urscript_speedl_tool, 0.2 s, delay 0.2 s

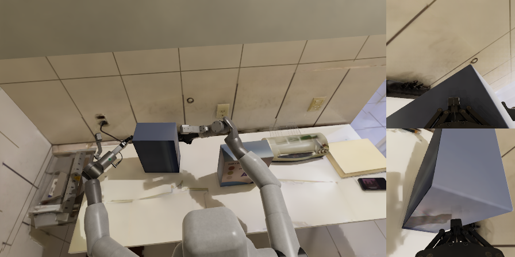R -98 853 687, -81 54 21, -9 -48 87, 0. L -365 850 697, 54 3 84, 47 -84 -27, 0. Camera 1129, -2 75 66, 100 3 0

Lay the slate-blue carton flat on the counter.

speedl(in_tool([0.040, -0.008, 0.020, 0.02, 0.05, -0.01]), a=5) # right
rq_move(255) # right
speedl(in_tool([-0.037, 0.027, 0.022, -0.06, -0.05, -0.02]), a=5) # left
rq_move(255) # left
